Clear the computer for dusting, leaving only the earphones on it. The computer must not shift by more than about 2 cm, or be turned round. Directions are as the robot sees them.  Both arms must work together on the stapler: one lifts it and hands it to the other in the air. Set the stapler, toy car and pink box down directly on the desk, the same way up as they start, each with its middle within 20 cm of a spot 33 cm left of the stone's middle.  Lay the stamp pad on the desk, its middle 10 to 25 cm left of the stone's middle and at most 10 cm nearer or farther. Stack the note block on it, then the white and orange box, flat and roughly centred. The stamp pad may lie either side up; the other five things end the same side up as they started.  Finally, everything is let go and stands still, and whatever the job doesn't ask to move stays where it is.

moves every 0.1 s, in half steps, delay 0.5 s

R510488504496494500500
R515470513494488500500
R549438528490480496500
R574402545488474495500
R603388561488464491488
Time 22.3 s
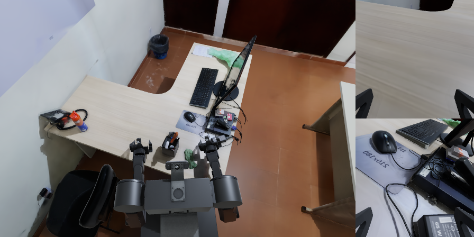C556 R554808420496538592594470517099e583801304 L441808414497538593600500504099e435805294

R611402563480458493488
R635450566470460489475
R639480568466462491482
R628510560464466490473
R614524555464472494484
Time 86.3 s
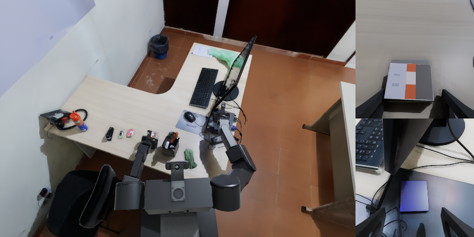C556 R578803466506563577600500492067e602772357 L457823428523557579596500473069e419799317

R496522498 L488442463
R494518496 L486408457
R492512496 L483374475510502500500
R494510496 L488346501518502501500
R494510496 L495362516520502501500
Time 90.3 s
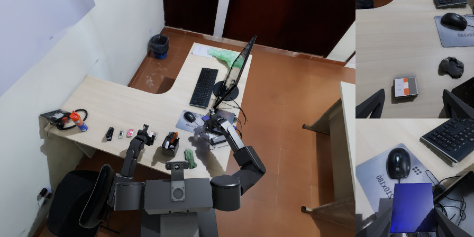C556 R550794449450564558577501564049e611765355 L457792425543555572586499449070e408791324

R407496510498444498490 L618522541490558500500
R413498510498450498490 L637520532490556496500
R419498512498456498490 L625520529490548500500
R444498510496470498490 L581524522490530502500
R463496512496484498490 L555520516488518499500
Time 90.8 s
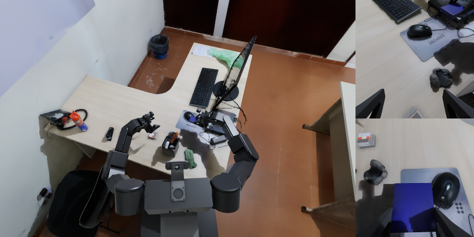C556 R526793446426563523529500596049e599756371 L469786440570557542548505412070e406773353

R492500508500494498490 L528520503492510502500
R504500508 L516522499492502502500
R506500504 L514512495
R508500502 L514510495
R506500502 L514510495
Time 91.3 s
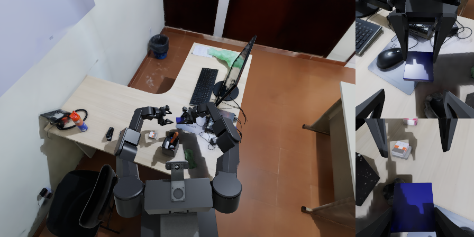C556 R506793445423563493491500600049e578745388 L494785445582556511511504401070e420758375

R506498502 L514510495
R506498502 L514506495
R506498502 L512504495
R504498502 L506504496
R504498502 L502502498
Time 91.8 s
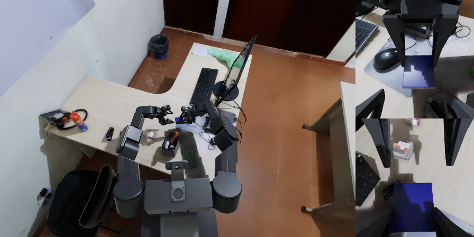C556 R506793446424564493491500600049e575742390 L494787446581557510511502401070e423756378

R506500502
R506500502
R504500502
hold
hold
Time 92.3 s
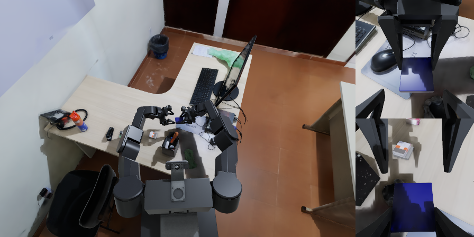C556 R506793446424564493491500600049e575742390 L496787446582557509510501400070e424756378

hold
hold
hold
hold
L508508500
L518518499
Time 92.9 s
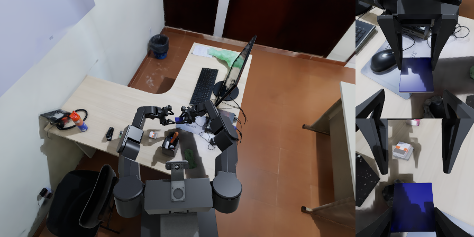C556 R506793446423564493491500600049e575742390 L496787446582557509510501400070e425756378

L520526499
L520524497
L510526498
L506524496e502494504
L502520496
L496514498
L490506506
L488506505
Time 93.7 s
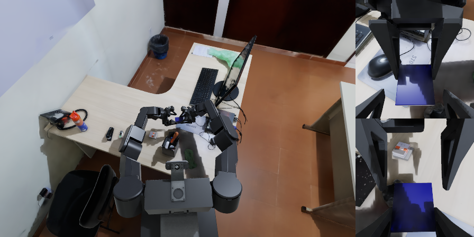C556 R506793446423564493491500600049e575742390 L501790446582556508509502400070e427756379

L488506503
L488506503
L490504504
L490502506
L490504504
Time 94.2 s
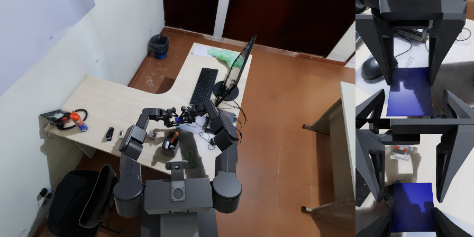C556 R506793446423564493491500600049e575742390 L503792445582556507509500400070e428756379

L492502502
L494502502
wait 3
L498500500500500500460
L498500500500500500460
L498500500500500500460
L498500498500502500460
L498500500500502500460
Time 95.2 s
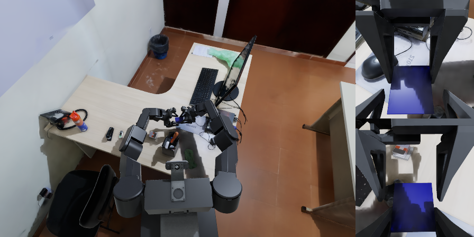C556 R506793446423564493491500600049e575742390 L503793445582557508509501400070e428756379

L498502498498500500460
R500498502500500500520
R502498502500500500520
R502500502500500498518
hold
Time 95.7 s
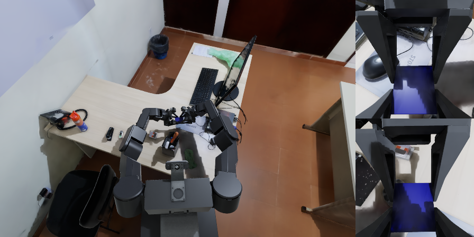C556 R506793446423564492491501600049e575742390 L503793445582556508509501400049e428756379

R496500496
R496500496
R496500496
R510490498 L484500499500492500490
R522482499 L466504497500486500490
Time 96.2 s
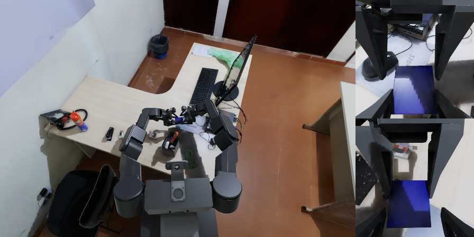C556 R507793447424565493491500600067e575742390 L502793445582557507509500400049e428756379

R558472499502514502500 L427512487502474498490
R592464498502526502500 L399516484502460500490
R617486473504540504500e658552407 L379518475504452500490
R612514453502552504500e659560379 L379514471506448498490
R588520422506548502500 L385510469508446498490
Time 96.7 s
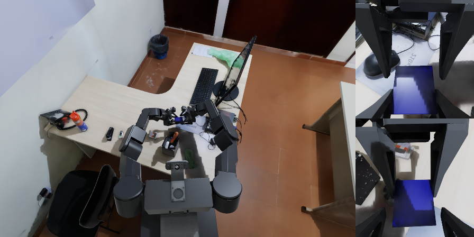C556 R507792445424564492490501600067e580743387 L500793445581558511514499401049e424760375

R568508413508552508500 L389510471508444500490
R560494411512556511500 L393518471506444502490
R558490408512558511500 L399520472506444500490
R548492404512558511500 L401526474504444500490
R534494403512552511500 L401530474504444500490
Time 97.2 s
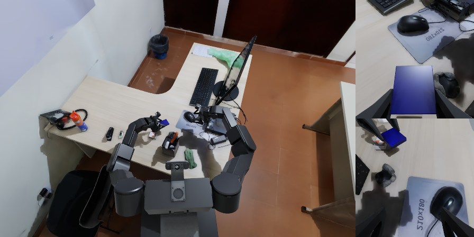C556 R531790446426563523530501595067e604752370 L470801443567558546558497419049e408775352

R516492413512540509500 L429540483504458500490
R513486433510536508500 L461550486504474498490
R508484450508524506500 L488548495502488500490
R502488462506514504500 L502548496498494498490
R497486480504506504500 L508538496
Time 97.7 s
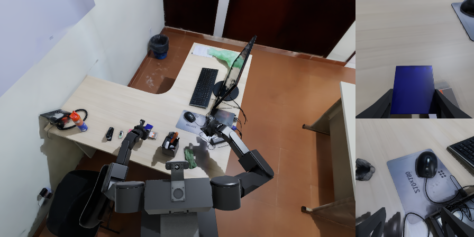C556 R548794430447556564577500564067e621763342 L441811438531559575592499462049e403786330

R491486488e495512486 L510530496
R490488492e494512492 L512524497
R490492494 L512520499
R482494491 L514514497
R484494491 L516508497
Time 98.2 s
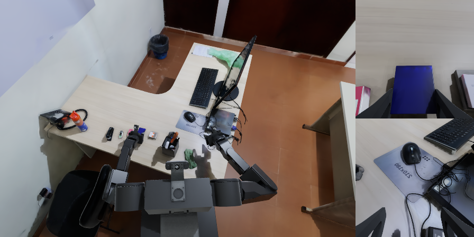C556 R553794421462552577589500545067e623769328 L434820436522557579596500473049e404790323

R484494493 L516506497
R488498495 L516506497
R490498498 L516506497
R494500498 L514506497
L508504496
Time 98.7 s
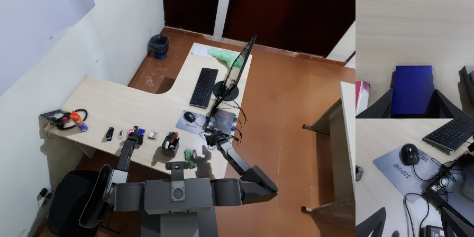C556 R553793421462551577589499545067e623769327 L433822437521557580597500475049e404790323

L504504496
L504504496
L504504496
L504504498
L502504498
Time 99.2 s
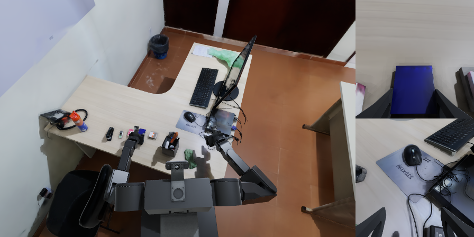C556 R552792420461551577589500545067e623770326 L434822437521556580597500474049e405791323

L502504498
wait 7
L500502498500500500521
L500502498500500500521
L500500500500500500519
L492498504
L490498506
L490498506
L488478497
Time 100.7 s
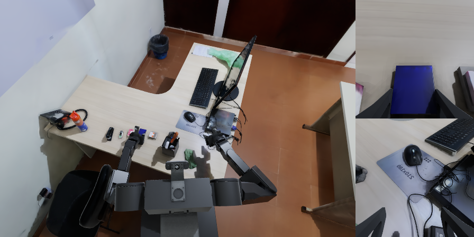C556 R552793420461551577589500545067e623770326 L436823436523556579596500473065e406791323

L486460491
L505434478
L523412469506500500500
L563416473512502499500
L589432480516502499500
L589458484510502496500
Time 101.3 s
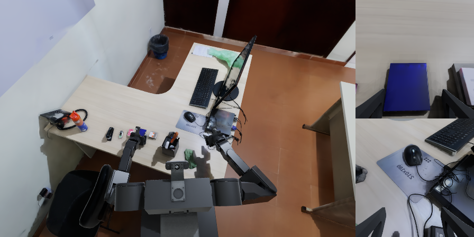C556 R552793420461551577589500545067e623770326 L437823434522559577596500473067e406792321

L575470485506504494500
L522468503508500498500
L497466512510498500500
L489468514508498500500
L491470514508500498500
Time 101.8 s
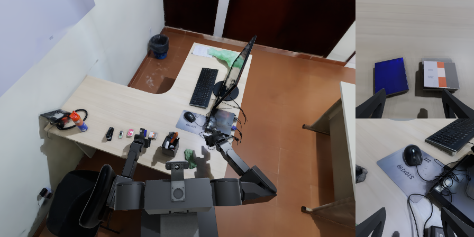C556 R552793420461551577589500545067e623770326 L452816424522560577596499473067e410795316

L493470514508500498500
L491470514508498500500
L493474512506498500500
L494484508
L492488508
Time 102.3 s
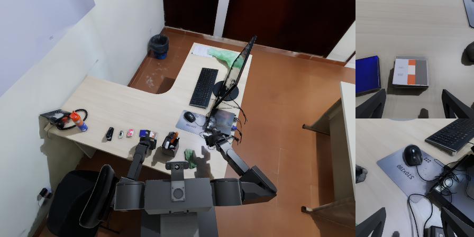C556 R552793420461551577589500545067e623770326 L455816423522560577596500473067e414797315

L494490508
L496492506
L498496502
hold
hold
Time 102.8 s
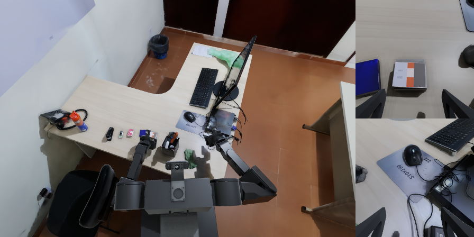C556 R552793420461551577589500545067e623770326 L456814423522559578596500473067e414797315

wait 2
L499510512
L501518522
L501532534
L505544534
L509548524
L515546515
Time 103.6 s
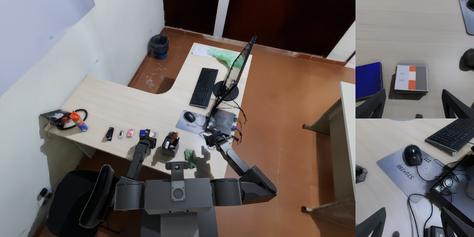C556 R552793420461551577589500545067e623770326 L455812425522557579596500473067e414797317

L516538505
L514532503
L512526501
L512526499
L512520497
